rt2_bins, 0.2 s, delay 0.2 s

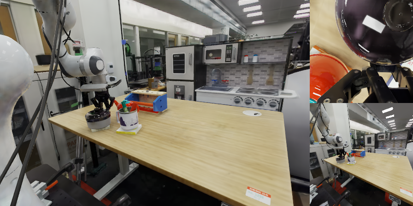R 518 309 55, 0 0 -100, -43 90 0, 31. Camera -20 -415 348, 79 55 -29, 55 -83 -6

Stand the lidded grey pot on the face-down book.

0 128 128 128 128 128 128 254
